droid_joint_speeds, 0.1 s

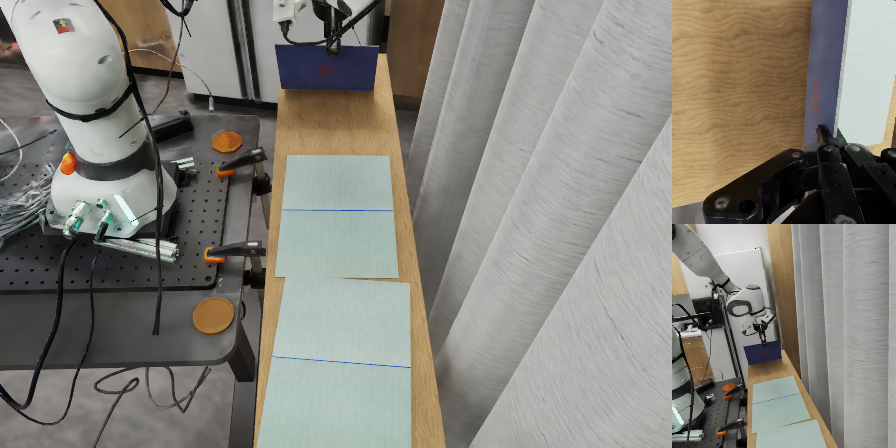R joints 31 -2 6 -151 39 157 2, 363 289 166, 1 32 -95, 1 95 32, 2. Camera 340 -615 748, 2 62 -79, 100 -3 0

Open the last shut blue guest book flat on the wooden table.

[-0.08, 0.08, -0.07, -0.07, -0.20, 0.04, 0.02, 0.80]
